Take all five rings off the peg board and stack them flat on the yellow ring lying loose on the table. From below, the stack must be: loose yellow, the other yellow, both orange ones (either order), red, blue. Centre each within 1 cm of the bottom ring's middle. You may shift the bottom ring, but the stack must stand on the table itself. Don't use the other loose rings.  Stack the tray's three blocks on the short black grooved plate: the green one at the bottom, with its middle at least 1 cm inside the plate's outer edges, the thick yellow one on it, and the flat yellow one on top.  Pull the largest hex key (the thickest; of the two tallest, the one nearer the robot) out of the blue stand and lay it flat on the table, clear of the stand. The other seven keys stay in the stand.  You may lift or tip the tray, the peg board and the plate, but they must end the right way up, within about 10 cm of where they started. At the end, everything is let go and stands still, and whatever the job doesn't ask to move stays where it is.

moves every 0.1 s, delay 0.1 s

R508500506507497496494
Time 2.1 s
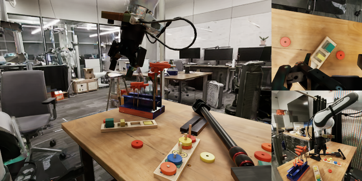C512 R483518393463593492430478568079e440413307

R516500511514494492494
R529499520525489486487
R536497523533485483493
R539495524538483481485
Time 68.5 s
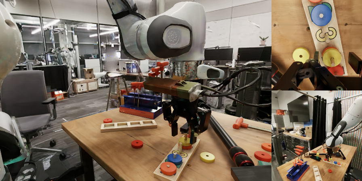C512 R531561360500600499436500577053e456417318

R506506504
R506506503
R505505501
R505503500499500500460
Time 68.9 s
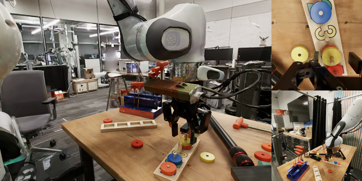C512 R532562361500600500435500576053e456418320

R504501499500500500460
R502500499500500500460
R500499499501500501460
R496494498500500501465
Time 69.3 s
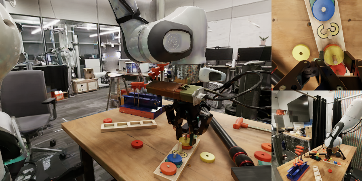C512 R533563361501600500435501576036e457418321

R494489497500500501465
R494480498500500501465
R494470498
R493463497
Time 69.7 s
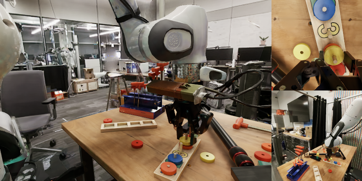C512 R534561361501600499434501575036e456417319

R492459497
R495463494501506501490
R499468490501510501490
R513486478500525501490
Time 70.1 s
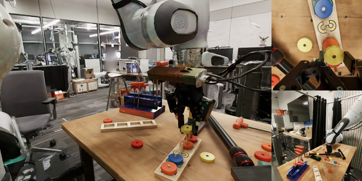C512 R535551361502600501436500577036e454415312

R525502467499538502490
R528520465498542502490
R526532470498540502490
R518535482497528501490
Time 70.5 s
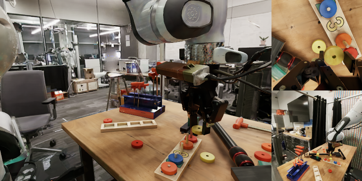C512 R541553352500600503468497595036e456416312

R512534491497516500490
R507523497497508500490
R504513500498504499490
R503504501
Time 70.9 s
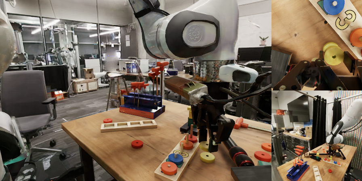C512 R544561350500600500480500598036e460419321

hold
R500498501
R499498501
hold
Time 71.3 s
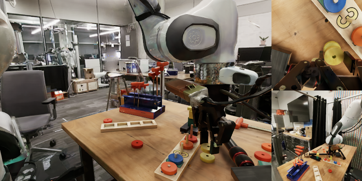C512 R545561350500600500480500598036e460419322

hold
hold
R498499500
R498499500
R498499500
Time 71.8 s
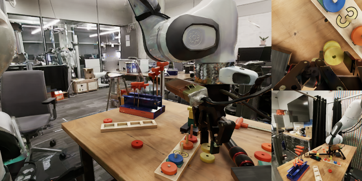C512 R545561350500600500481500598036e460419322

R498499500
R498504500
R499509500
R498512500
R499513500
R501512498
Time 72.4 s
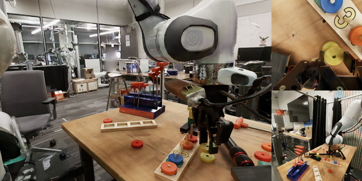C512 R544562351500600501483499599036e460420322

R502511497
R503509497
R503508497
R503507497
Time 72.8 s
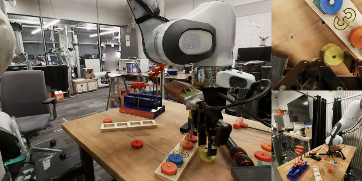C512 R544563351500600501483499599036e461420323

R503507497
R503506497
R502505499
R502503500499500500514
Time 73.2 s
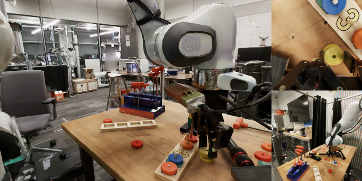C512 R544565350500600500481500598036e461421324

R502501502500500500514
R502499502500500500514
R502499501500500500509
R498494499
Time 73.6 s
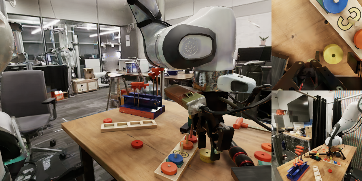C512 R545565350501600500481500598050e462421325

R495489498
R494483497
R494476497
R490470501500497501500
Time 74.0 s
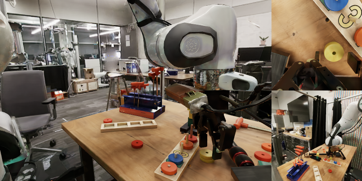C512 R546564350502600499480501598050e461420324

R486466505501494502500
R475462515501481503500
R467459523500469503500
R461469529500463503500
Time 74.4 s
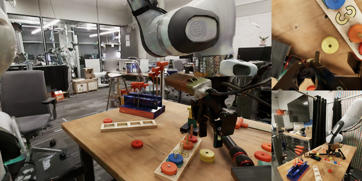C512 R544555353502600499466502594050e458417318

R458480530501461503500
R465497520501473502500
R473509508500483502500
R482510499499492502500
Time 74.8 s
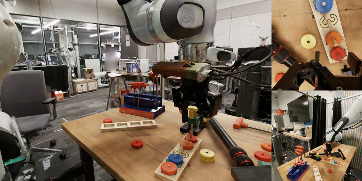C512 R536551362501600500439500579050e455416313

R489507497499496501500
R493504498
R494503499
R495503499
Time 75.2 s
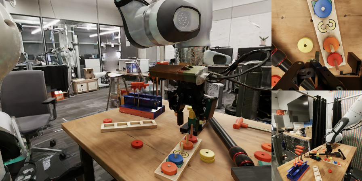C512 R535552361500600500437500578050e454416313

R495503499
R495502500
R497502500
R498500499
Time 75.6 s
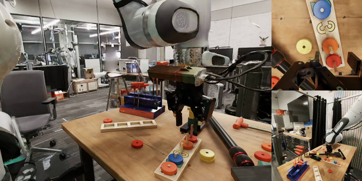C512 R534553362500600499436500577050e454416313

hold
hold
hold
hold
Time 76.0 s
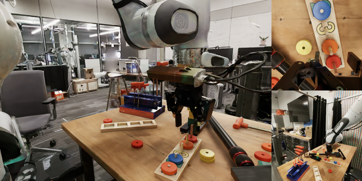C512 R534553361500600499437500577050e454416313

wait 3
R500504500
R500509500
R500521500
R500533500
R501536500
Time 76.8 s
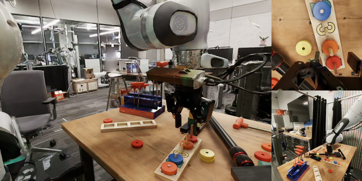C512 R533556361500600501437499577050e455416315

R502536500
R503527500
R504518501
R505511501
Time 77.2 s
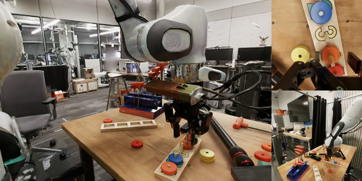C512 R532563361500600499436501577050e456418321

R505506501
R505505502
R505505502
R505505501
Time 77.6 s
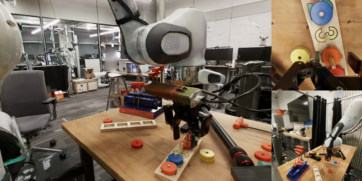C512 R533564361500600500436500577050e457419323

R504505501
R503504501500500500460
R501502501500500500460
R500501500500500500460
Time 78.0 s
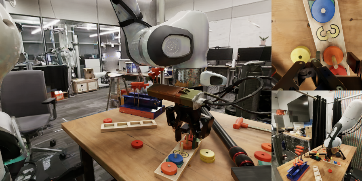C512 R534565361500600500436500577038e458419324

R500499500500500500462
R497495498500500500465
R495489497500500500465
R495477497500500500465
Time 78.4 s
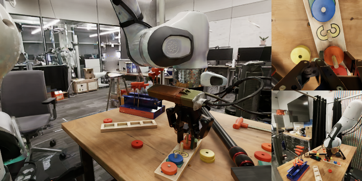C512 R534565361500600500436500577036e458419324

R495466497
R493456498
R490451499
R492458496502502502490
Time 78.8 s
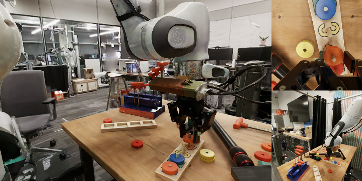C512 R536557361502600499435502576036e456417318

R495467492501502502490
R508486479
R520502468
R523515466
